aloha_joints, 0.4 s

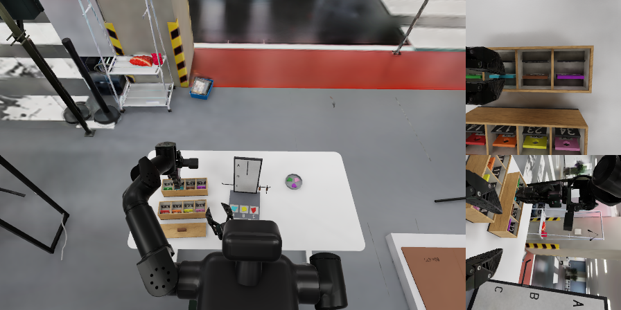R joints -9 -18 68 -112 -17 13 -47, 381 139 159, 90 41 -17, 41 -91 1, 60. L joints -104 33 -145 -63 47 15 -57, 520 351 76, -12 -1 -99, -99 -8 12, 6. Camera -123 37 1324, 57 2 -82, 4 -100 0
[-1.812, 0.572, -2.524, -1.095, 0.814, 0.259, -0.993, 0.06, -0.150, -0.307, 1.184, -1.947, -0.296, 0.221, -0.813, 0.63]

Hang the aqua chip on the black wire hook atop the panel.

[-1.819, 0.570, -2.523, -1.093, 0.814, 0.259, -1.002, 0.00, -0.150, -0.307, 1.184, -1.947, -0.296, 0.221, -0.813, 0.64]
